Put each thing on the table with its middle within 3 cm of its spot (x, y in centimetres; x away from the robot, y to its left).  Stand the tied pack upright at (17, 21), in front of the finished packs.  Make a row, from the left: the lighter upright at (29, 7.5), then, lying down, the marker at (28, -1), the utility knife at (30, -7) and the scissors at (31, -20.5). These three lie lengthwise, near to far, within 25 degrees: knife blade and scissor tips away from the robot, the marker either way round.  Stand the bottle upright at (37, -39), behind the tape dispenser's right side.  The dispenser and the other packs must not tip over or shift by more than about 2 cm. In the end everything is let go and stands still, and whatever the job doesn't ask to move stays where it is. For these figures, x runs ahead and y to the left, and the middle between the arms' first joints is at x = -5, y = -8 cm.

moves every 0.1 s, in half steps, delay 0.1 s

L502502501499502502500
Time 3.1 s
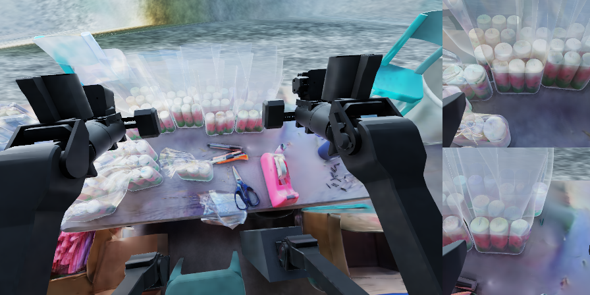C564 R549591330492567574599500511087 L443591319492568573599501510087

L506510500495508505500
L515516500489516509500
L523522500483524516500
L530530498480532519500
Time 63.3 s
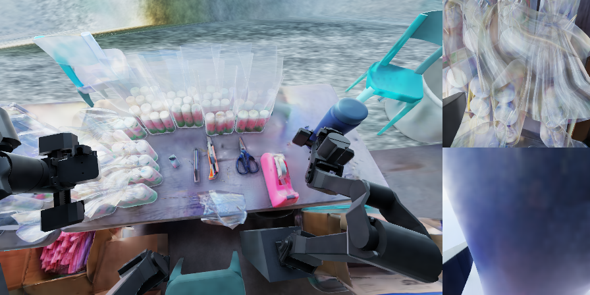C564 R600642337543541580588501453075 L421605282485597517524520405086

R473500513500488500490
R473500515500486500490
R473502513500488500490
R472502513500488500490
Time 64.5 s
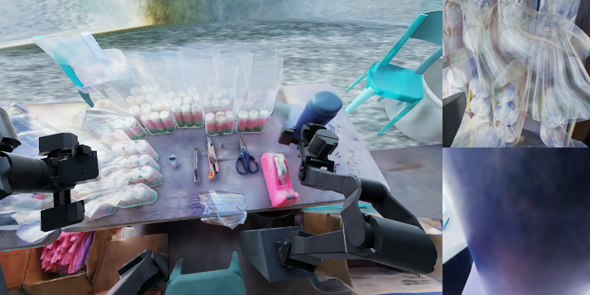C564 R583642345520541589597501478075 L421605282485597517524520405086

R469504506500484500490
R472504505498484499490
R469506506498484499490
R471504507500486500490
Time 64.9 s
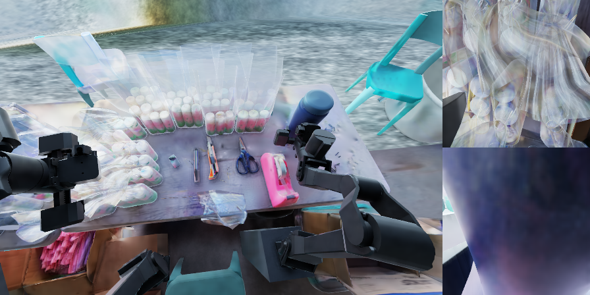C564 R578643346511542590599501488075 L421605282485597517524520405086

R471506507500486500490
R471508507500486500490
R482518503500490500490
R491526502
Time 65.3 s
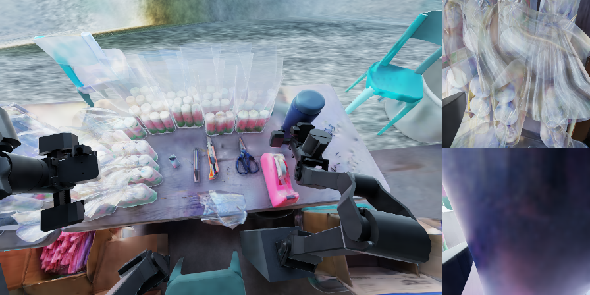C564 R572644347502542591600501497075 L421605282485597517524520405086

R498526499
R499522498
R501514498498500499514
R501508498498500501512
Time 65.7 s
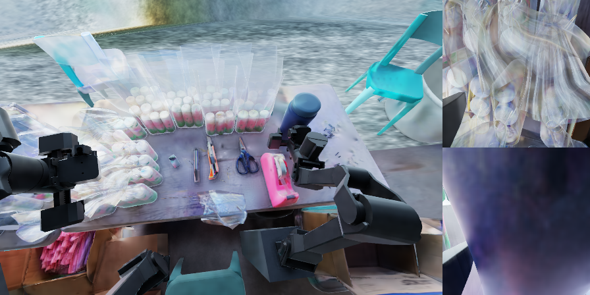C564 R572647348501541591600500499076 L421605282485597517524520405086

R501508498498500501510
R498508499
R499508498
R499506498
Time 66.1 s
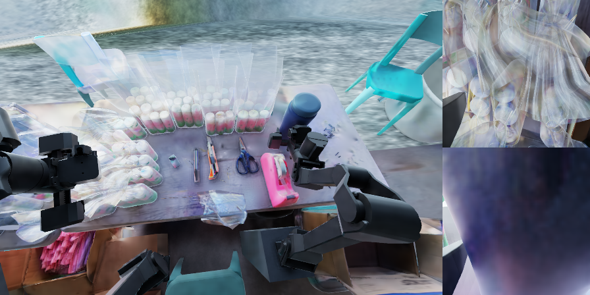C564 R572647348501540592600500499086 L421605282485597517524520405086

R498498491
R497486487496500501500
R500480485
R500480485494500500500
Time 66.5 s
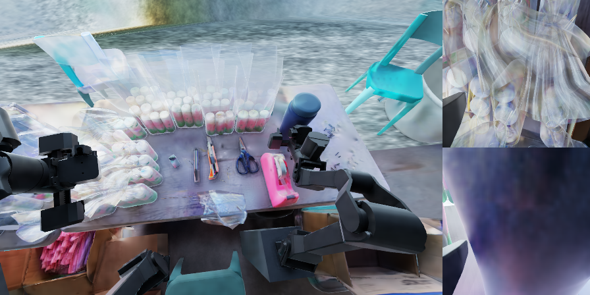C564 R572646346501542591600501499086 L421605282485597517524520405086

R500478485
R500478485496500501500
R498480483496500499500
R498482483494498500500
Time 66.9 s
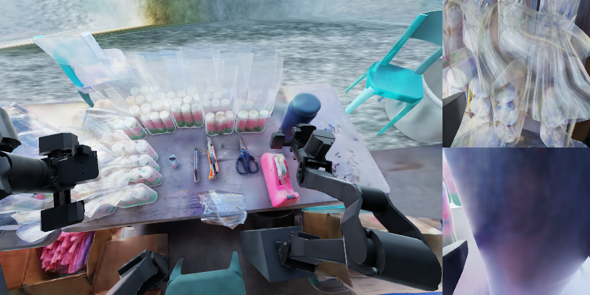C564 R572641343501545590600501498086 L421605282485597517524520405086

R498482483494500500500
R499482481494500500500
R499482481494500500500
R501484480492500500500
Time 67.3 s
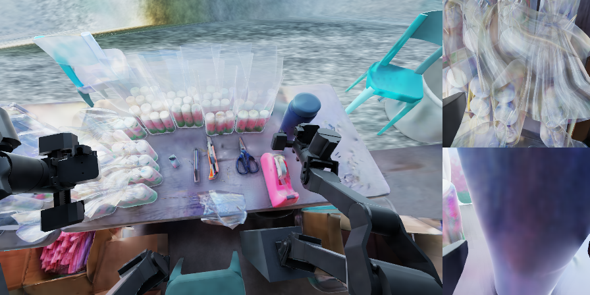C564 R571637340500548588600501499086 L421605282485597517524520405086

R499482481494500500500
R499482481494500500500
R501482482494500500500
R501482480494500500500
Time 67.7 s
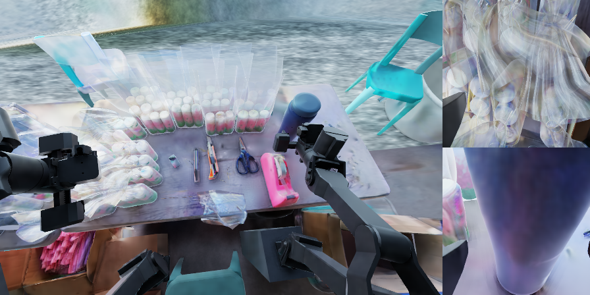C564 R571634336500552585600501499086 L421605282485597517524520405086

R500484479494500500500
R499484481494500500500
R501488490
R501494496
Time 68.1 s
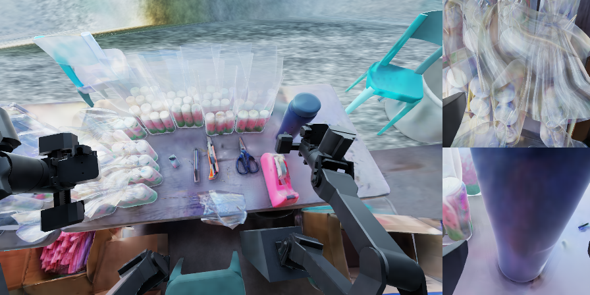C564 R571630332500556583600502499086 L421605282485597517524520405086

hold
hold
hold
hold
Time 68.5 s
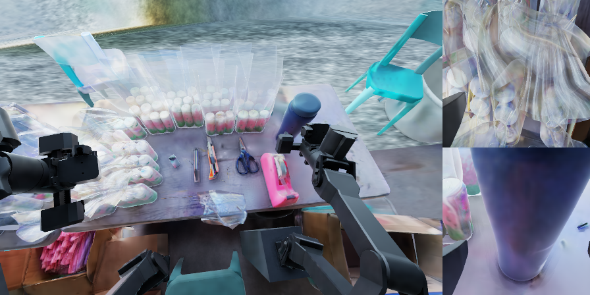C564 R571630332500556583600502499086 L421605282485597517524520405086

hold
hold
hold
hold
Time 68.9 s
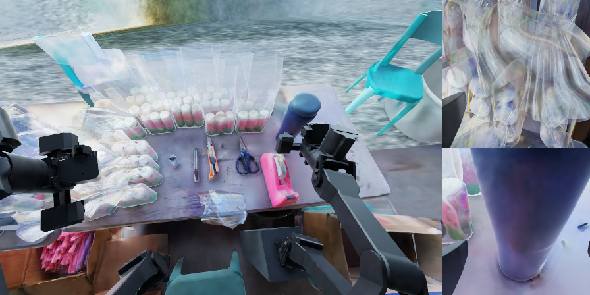C564 R571630332500556583600502499086 L421605282485597517524520405086

hold
hold
hold
hold
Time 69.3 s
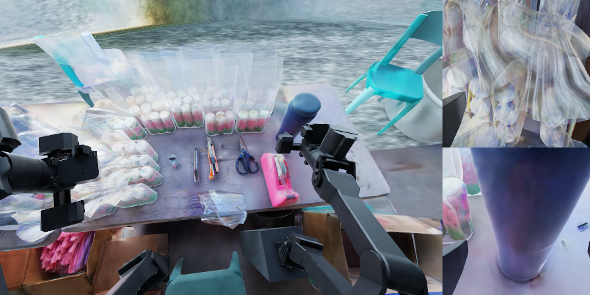C564 R571630332500556583600502499086 L421605282485597517524520405086

hold
hold
hold
hold
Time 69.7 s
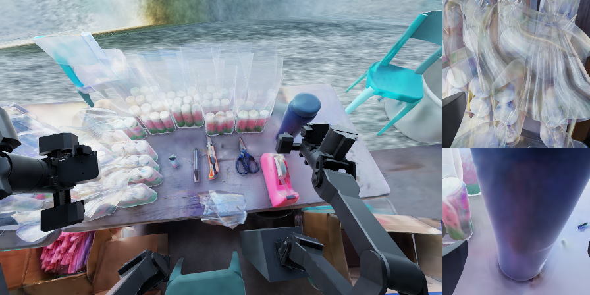C564 R571630332500556583600502499086 L421605282485597517524520405086

done
